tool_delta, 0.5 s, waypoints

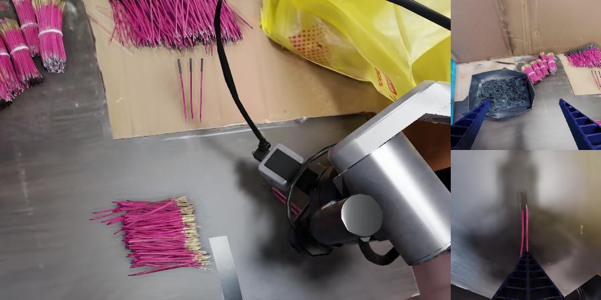R 230 702 54, 0 100 0, 63 0 78, 0. L -221 478 47, -12 56 82, 99 3 12, 103. Camera 715, 15 97 20, 99 -15 0

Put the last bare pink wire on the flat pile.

R506484467500500500499
